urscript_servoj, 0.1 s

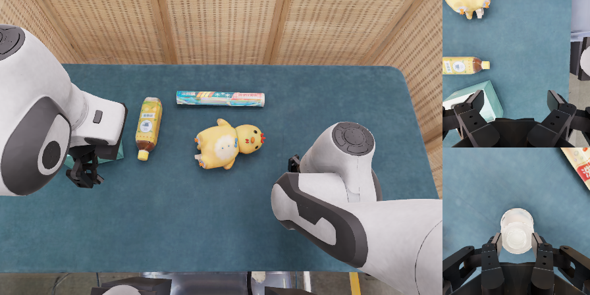R joints 2 -9 6 -164 2 155 14, 353 -207 107, 0 0 -100, -80 -59 0, 42. L joints 0 -40 0 -153 1 112 46, 328 253 312, -2 2 -100, -100 2 2, 85. Camera 148 2 867, 37 2 -93, 7 -100 1
servoj([0.0276, -0.1637, 0.1018, -2.8668, 0.0397, 2.7055, 0.2419]) # right
rq_move(130) # right
servoj([0.0068, -0.6993, -0.0037, -2.6769, 0.0156, 1.9561, 0.8023]) # left
rq_move(0) # left

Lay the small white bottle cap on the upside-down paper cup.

servoj([0.0289, -0.1849, 0.0985, -2.8691, 0.0415, 2.6865, 0.2385]) # right
rq_move(82) # right
